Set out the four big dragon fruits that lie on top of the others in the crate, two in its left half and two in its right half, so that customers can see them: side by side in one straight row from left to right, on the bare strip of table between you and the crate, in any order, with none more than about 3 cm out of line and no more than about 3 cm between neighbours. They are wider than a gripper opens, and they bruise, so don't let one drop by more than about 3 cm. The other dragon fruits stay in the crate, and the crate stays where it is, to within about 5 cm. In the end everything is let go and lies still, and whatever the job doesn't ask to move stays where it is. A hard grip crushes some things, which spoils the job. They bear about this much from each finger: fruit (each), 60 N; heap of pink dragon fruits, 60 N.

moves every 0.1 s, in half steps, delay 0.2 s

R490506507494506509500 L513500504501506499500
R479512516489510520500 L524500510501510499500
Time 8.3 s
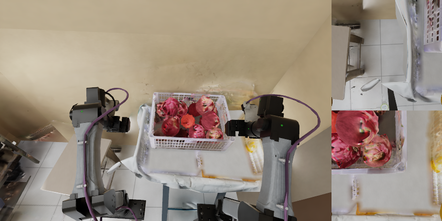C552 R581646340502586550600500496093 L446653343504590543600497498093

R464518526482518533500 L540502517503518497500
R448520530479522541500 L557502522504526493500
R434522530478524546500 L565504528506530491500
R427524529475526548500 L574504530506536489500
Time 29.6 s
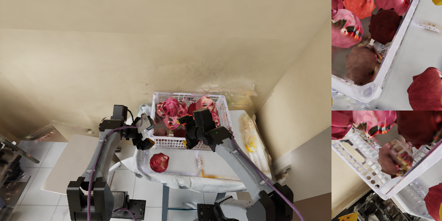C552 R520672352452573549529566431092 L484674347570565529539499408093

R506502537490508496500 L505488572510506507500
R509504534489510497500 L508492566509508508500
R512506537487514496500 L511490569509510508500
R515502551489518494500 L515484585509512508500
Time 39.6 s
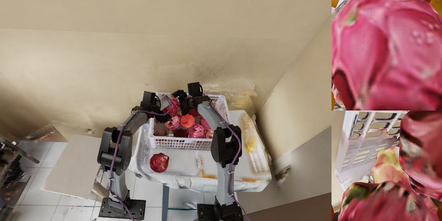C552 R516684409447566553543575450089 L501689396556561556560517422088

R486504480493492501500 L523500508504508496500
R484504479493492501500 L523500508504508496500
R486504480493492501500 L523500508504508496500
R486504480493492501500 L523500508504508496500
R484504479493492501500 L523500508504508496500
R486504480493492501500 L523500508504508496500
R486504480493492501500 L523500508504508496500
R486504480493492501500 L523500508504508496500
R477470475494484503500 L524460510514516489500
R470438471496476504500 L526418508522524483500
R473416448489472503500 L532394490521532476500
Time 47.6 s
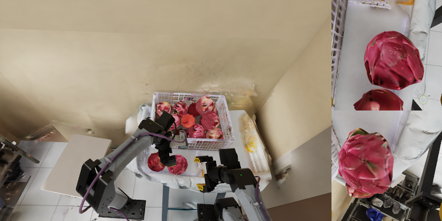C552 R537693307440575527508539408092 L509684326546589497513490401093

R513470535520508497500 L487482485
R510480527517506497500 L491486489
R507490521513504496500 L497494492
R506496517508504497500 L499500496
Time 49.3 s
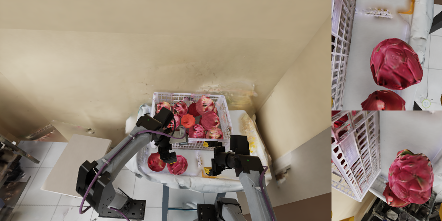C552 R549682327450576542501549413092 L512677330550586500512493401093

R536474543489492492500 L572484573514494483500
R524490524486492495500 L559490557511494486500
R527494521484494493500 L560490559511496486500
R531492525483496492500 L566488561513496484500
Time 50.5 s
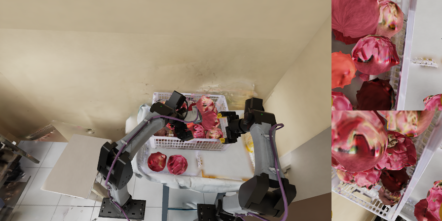C552 R569666356463582543507549413092 L533668356565574518517510402093

R531498525480498495500 L563490550510496484500
R527506521479498496500 L560494547510498487500
R514518500479496499500 L550500535507498490500
R510520496477496500500 L546502528506498491500
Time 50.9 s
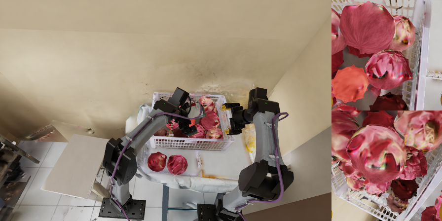C552 R575662364467584543508547412092 L537666362568570522519513403093

R508518494480496500500 L543504525506498491500
R510516501482498502500 L544502526506498491500
R508520497482498502500 L541506526506498491500
R507522496482498502500 L540506525504498493500
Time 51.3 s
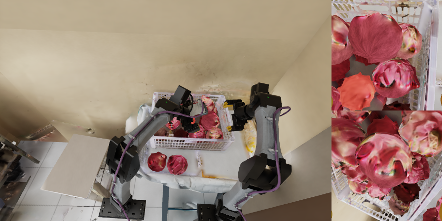C552 R577660366468585541509546412092 L540665365569568524519515403093

R506522494482496502500 L538506524504498493500
R506522497482496502500 L540506522504498493500
R506522497482496502500 L540508522504498493500
R503526491482496502500 L537508519503498494500
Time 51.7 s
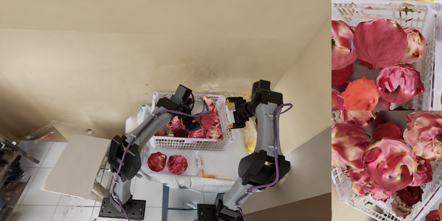C552 R579658368469586541509546412092 L541664367570567525520516403093

R500530486480496503500 L534510517503498494500
R497530483480498503500 L531510514
R497528486483498503500 L530512512
R497530486483498503500 L530512512
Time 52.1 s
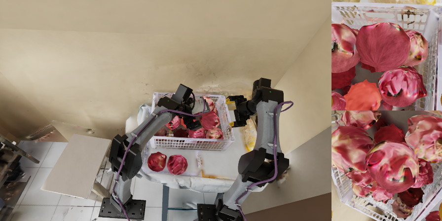C552 R579658369470586540510545411092 L542664367571566526520516403093

R496528487484498504500 L530512512
R497526489486498503500 L526512511
R497518492490498502500 L516506510
R497508494494498500500 L506498508
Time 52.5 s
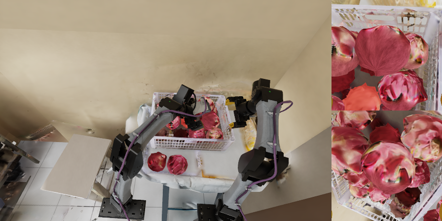C552 R579661368469588536509541409092 L545666368572565525520516403093

R497502494 L499496507
L497498506
L497500503
L496500501
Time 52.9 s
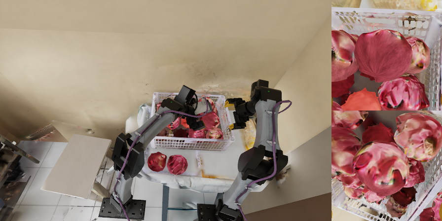C552 R579662367469589533510538408092 L546665369573564526520516403093

L496500501
hold
hold
hold
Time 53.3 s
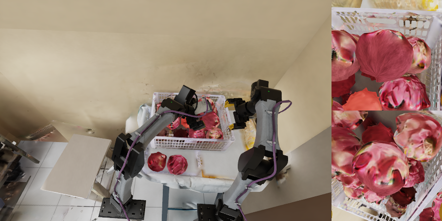C552 R579662367469589533510538408092 L546665369572564527521517404093

hold
R499518510501500501500 L503518506
R497534520 L507538510
R496560533500498506500 L513564518501502501500
R496570550504498504500 L519592524
R498556548506500503500 L513590518497502506500
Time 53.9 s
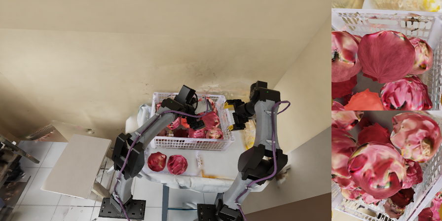C552 R579666367468590531510535407092 L547666370573562528521518404093

R494560552507498504500 L514592517497502506500
R491556552509498506500 L514578517
R491558550509498506500 L514576517503502503500
R491544541507500507500 L510564510
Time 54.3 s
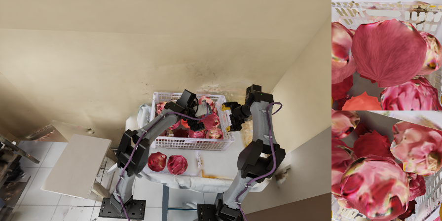C552 R580675372467590530511535407092 L550676374572564527521517404093

R489538537507500507500 L507562504
R488530535507500507500 L506556503
R486532534506500508500 L507556501
R486534531504500510500 L507560501500504506500
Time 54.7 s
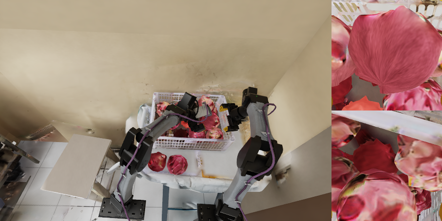C552 R580681375467589531511536408092 L551682376572563529522518404093

R486532526503500508500 L504560499500504506500
R488528524503502508500 L503556497500504506500
R486524523503502508500 L503552494499506504500
R482524519503502508500 L508546494499506504500
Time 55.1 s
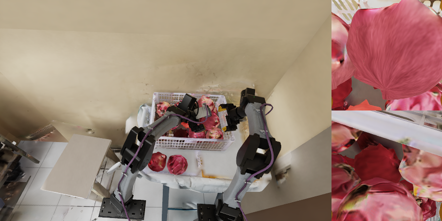C552 R580684378467589531512537408092 L552686378572563529522519404093

R476524516503502508500 L510546493497506506500
R478520512503502508500 L508542491497504506500
R482510513504502507500 L507534490499504504500
R487504513504502507500 L504524493
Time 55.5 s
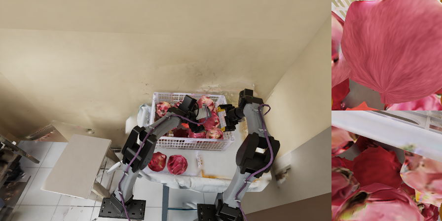C552 R578687378466589531512536408092 L553689378571564528522518404093

R487500513504502507500 L504520493
R489500511504502507500 L501522493
R489500511504502507500 L501522493
R490502510503502506500 L501522493
